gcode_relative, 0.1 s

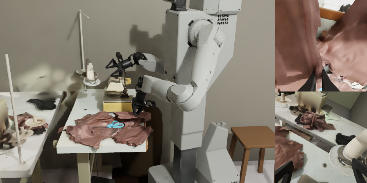R 447 -258 293, 95 -2 -32, 9 -94 33, 89. L 367 23 85, 23 -4 -97, 12 99 -1, 9. Camera 971 1694 886, -32 -88 -34, -94 35 0

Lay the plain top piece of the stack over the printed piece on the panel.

T2 G91 G1 X-0.5 Y0.5 Z-2.8 A0.0 B0.0 C0.0 S0.0
